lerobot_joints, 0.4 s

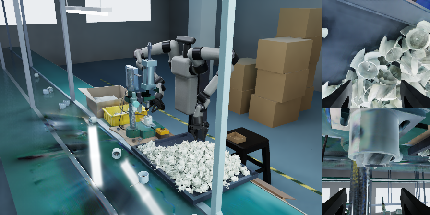R joints -74 37 -112 -131 -97 20 -68, 323 33 152, 75 19 -63, -25 97 -1, 54. L joints -60 99 -97 -120 -79 -11 -44, 228 436 70, 20 44 -88, -41 85 33, 48. Camera 1281 1545 823, -54 -77 -34, -82 57 0
{"right_j1.pos": -73.9, "right_j2.pos": 37.2, "right_j3.pos": -112.1, "right_j4.pos": -131.3, "right_j5.pos": -96.7, "right_j6.pos": 19.6, "right_j7.pos": -67.9, "right_grip.pos": 60, "left_j1.pos": -59.8, "left_j2.pos": 99.0, "left_j3.pos": -97.1, "left_j4.pos": -119.5, "left_j5.pos": -78.6, "left_j6.pos": -11.5, "left_j7.pos": -44.4, "left_grip.pos": 53}

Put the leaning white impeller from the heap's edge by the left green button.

{"right_j1.pos": -70.2, "right_j2.pos": 33.5, "right_j3.pos": -115.0, "right_j4.pos": -125.6, "right_j5.pos": -106.7, "right_j6.pos": 25.6, "right_j7.pos": -70.3, "right_grip.pos": 60, "left_j1.pos": -56.3, "left_j2.pos": 95.1, "left_j3.pos": -97.0, "left_j4.pos": -115.2, "left_j5.pos": -79.7, "left_j6.pos": -8.0, "left_j7.pos": -41.3, "left_grip.pos": 55}
